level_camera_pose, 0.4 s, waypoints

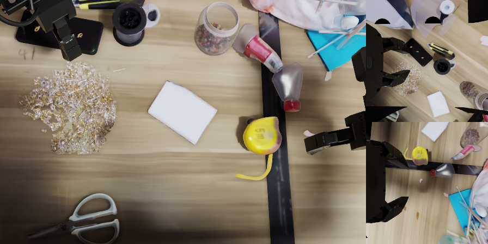R 410 791 151, 0 100 -2, 99 1 13, 100. L -118 766 333, 1 100 0, 60 -1 -80, 62. Camera 861, 14 96 23, 99 -14 0
R602698288500600498599501513100 L471691333501600500560499420062

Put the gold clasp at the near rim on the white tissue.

R602698288499600498599501513100 L478697344500600500560500420026
